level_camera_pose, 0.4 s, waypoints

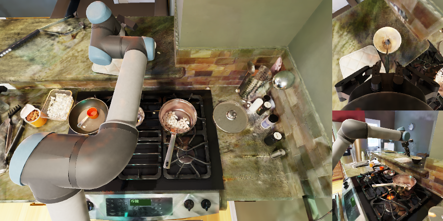R -167 646 648, 21 93 31, 82 0 -57, 40. Camera 915, 0 89 46, 100 0 0
R458662412521593531582500443040

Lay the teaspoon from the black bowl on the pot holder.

R458662412521593531582500442000
